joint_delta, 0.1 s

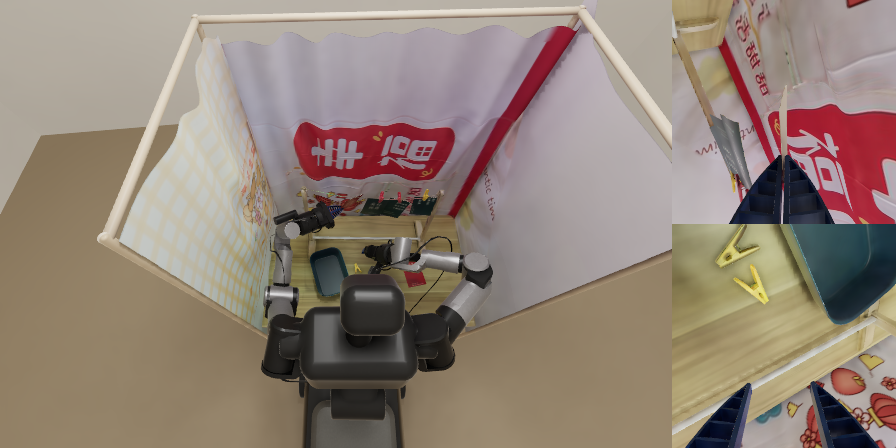R joints -71 -63 79 -114 125 -46 8, 422 -86 173, 35 35 -87, 21 87 44, 46. L joints -43 20 5 -78 74 62 -17, 578 37 330, 54 -80 -28, 84 46 30, 2. Camera -108 45 1456, 47 1 -88, -1 -100 -2

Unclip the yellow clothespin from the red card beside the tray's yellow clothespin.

R493442448481411496520501 L500500500500500500500499
